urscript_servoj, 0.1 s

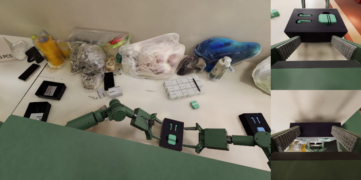R joints 94 -74 74 89 64 -76 -78, 334 -227 44, 4 76 -65, -100 6 0, 85. L joints -90 -100 143 -84 -30 56 50, 341 -96 41, -5 -76 -65, -100 6 0, 85. Torso joints 270. Base. Head 12 58. Camera 116 12 828, 52 11 -85, 20 -98 0
servoj([1.6482, -1.2983, 1.2881, 1.5620, 1.1190, -1.3202, -1.3593]) # right
rq_move(0) # right
servoj([-1.5739, -1.7431, 2.5016, -1.4718, -0.5245, 0.9838, 0.8739]) # left
rq_move(0) # left
set_torso([0.270])
set_base([0.000, 0.000, 0.0000])
set_head([0.2105, 1.0130])

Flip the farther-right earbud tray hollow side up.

servoj([1.6487, -1.3074, 1.2752, 1.5850, 1.1078, -1.3249, -1.3361]) # right
servoj([-1.5496, -1.7174, 2.4966, -1.5362, -0.5140, 1.0039, 0.8594]) # left
